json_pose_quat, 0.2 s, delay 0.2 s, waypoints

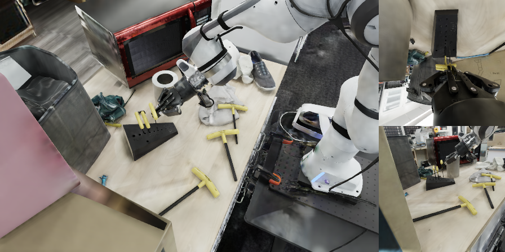R 607 171 133, 53 63 -56, -74 67 5, 6. Camera 246 659 824, 26 -56 -79, -90 -43 0
{"arm": {"position": [0.607, 0.171, 0.133], "rotation": [0.417, -0.346, 0.813, 0.211], "gripper": 0.006}}

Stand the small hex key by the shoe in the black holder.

{"arm": {"position": [0.619, 0.171, 0.121], "rotation": [0.426, -0.358, 0.807, 0.197], "gripper": 0.000}}
